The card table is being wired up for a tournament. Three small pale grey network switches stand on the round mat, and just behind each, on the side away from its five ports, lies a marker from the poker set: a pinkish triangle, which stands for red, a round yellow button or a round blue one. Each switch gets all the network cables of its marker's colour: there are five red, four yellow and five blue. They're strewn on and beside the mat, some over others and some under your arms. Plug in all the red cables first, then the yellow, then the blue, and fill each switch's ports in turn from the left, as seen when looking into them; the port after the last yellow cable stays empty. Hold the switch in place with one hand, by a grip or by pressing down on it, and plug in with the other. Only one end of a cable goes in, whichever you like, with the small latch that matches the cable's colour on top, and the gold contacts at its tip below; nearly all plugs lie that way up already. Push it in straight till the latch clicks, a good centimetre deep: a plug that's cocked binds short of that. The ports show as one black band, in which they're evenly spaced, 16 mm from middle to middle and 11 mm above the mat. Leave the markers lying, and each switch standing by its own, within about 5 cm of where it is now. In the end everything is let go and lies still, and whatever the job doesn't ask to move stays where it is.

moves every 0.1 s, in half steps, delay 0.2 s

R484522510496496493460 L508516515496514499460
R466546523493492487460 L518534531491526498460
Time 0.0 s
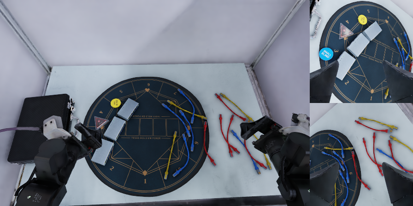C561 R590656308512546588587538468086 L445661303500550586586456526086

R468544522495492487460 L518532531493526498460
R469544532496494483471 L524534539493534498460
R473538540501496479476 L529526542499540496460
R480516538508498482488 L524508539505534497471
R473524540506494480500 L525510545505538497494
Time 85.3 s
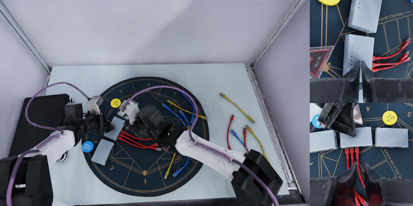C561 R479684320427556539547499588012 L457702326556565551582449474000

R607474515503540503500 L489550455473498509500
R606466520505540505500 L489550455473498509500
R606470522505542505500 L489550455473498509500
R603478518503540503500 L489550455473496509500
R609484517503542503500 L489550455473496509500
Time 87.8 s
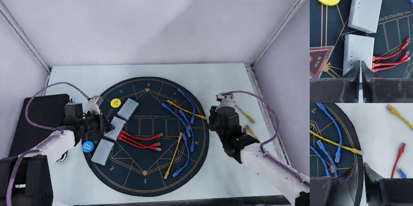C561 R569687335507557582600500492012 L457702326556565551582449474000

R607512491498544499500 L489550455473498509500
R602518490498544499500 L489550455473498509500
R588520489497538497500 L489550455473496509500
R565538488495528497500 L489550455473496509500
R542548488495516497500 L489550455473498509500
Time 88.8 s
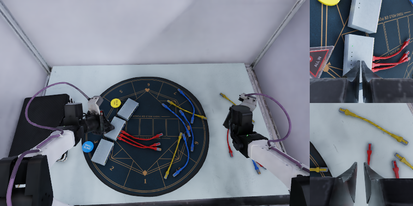C561 R590694336529557577593500464012 L457702326556565551582449474000

R523532484495504497500 L489550455473498509500
R522534482495504497500 L489550455473496509500
R520536481493504498500 L489550455473496509500
R518532479493502498500 L489550455473498509500
R516524480493502498500 L489550455473498509500
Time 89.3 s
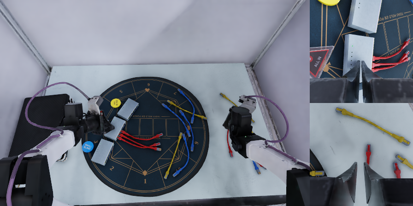C561 R591698337530556578593501463012 L457702326556565551582449474000

R516518480493502498500 L489550455473498509500
R516518480493502498500 L489550455473496509500
R515518478491502498500 L489550455473496509500
R515520478491502498500 L489550455473498509500
R511518479491502498500 L489550455473498509500
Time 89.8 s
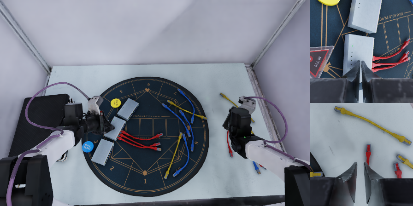C561 R592699337530555578593502463012 L457702326556565551582449474000

R506512484493500498500 L489550455473498509500
R502506491 L489550455473498509500
R501502494 L489550455473496509500
R501502496 L489550455473498509500
R501502496 L489550455473498509500
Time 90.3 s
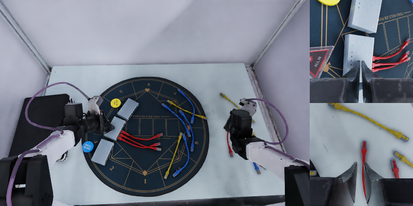C561 R593701335532557576592500462012 L457702326556565551582449474000

L489550455473496509500
L489550455473496509500
L489550455473496509500
L489550455473498509500
R500496502 L489550455473498509500
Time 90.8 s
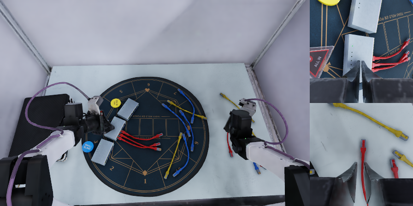C561 R593701334532558575592499462012 L457702326556565551582449474000

R500496502 L489550455473496509500
L489550455473496509500
L489550455473496509500
L489550455473498509500
L489550455473498509500
L489550455473496509500
L489550455473496509500
L489550455473498509500
R506504509502500500516 L489550455473498509500
R512510514502500500516 L489550455473496509500
R515514519502500500512 L489550455473498509500
R511516520 L489550455473498509500
R502520518 L489550455473498509500
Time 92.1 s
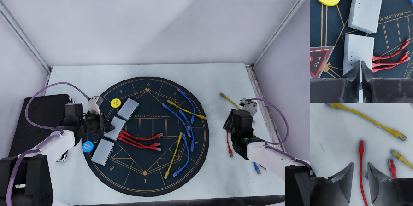C561 R595701334533558575592498461027 L457702326556565551582449474000

R496520517 L489550455473496509500
R494518518 L489550455473498509500
R493522514 L489550455473496509500
R495526512 L489550455473496509500
R494522510 L489550455473498509500
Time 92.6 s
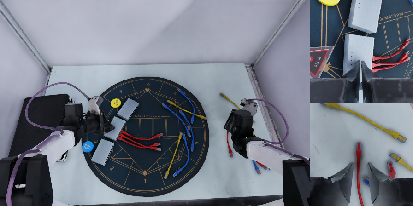C561 R596704335533558575592498461027 L457702326556565551582449474000

R496520507 L489550455473498509500
R495516505 L489550455473496509500
R495514505 L489550455473496509500
R495516503 L489550455473496509500
R495516503 L489550455473498509500
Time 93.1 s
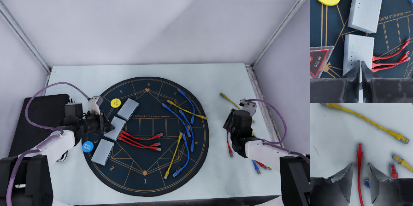C561 R596705336533557575592499461027 L457702326556565551582449474000

R496516501 L489550455473498509500
R496508501 L489550455473498509500
L489550455473498509500
L489550455473498509500
L489550455473496509500
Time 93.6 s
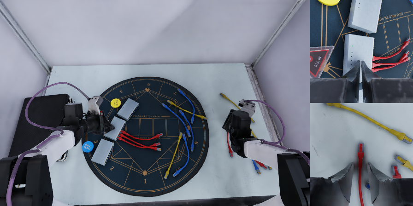C561 R596707337532557576592499462027 L457702326556565551582449474000

R500502498500500500472 L489550455473496509500
R500502498500500500472 L489550455473498509500
R500502498498500500482 L489550455473498509500
R500502498498500500495 L489550455473496509500
R500502498498500500495 L489550455473496509500
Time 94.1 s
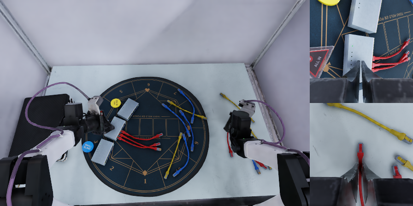C561 R596707337532557576592499462006 L457702326556565551582449474000

R500502498498500500495 L489550455473498509500
L489550455473498509500
L489550455473498509500
L489550455473496509500
L489550455473498509500
R500486498 L489550455473498509500
R500472498 L489550455473496509500
R500424498 L489550455473496509500
R500378500 L489550455473498509500
R499336506 L489548455473498509500
R499358515508502500495 L489550455473496509500
R501366504 L489550455473496509500
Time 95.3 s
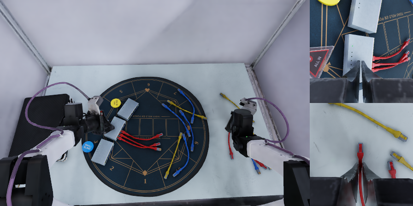C561 R596700335532560574593498462006 L457702326556565551582449474000

R500380490 L489550455473498509500
R501362487 L489550455473498509500
R477350489502492500495 L489550455473496509500
R455362484506482501495 L489550455473498509500
R427414472502470500495 L489550455473496509500
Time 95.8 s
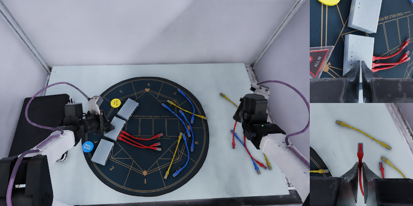C561 R595673338531558575593499462005 L457702326556565551582449474000

R410454468500460500495 L489550455473496509500
R428472476500466500495 L489550455473496509500
R425472481504464501495 L489550455473498509500
R424476481506462501495 L489550455473498509500
R428478482506464501495 L489550455473498509500
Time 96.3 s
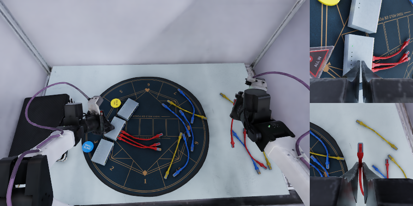C561 R582665335516560578598499480005 L457702326556565551582449474000

R419480480506462501495 L489550455473498509500
R417480481508460500495 L489548455473496509500
R425480481508464500495 L489550455473496509500
R419480480509462502495 L489550455473498509500
R416476483511462502495 L489550455473498509500
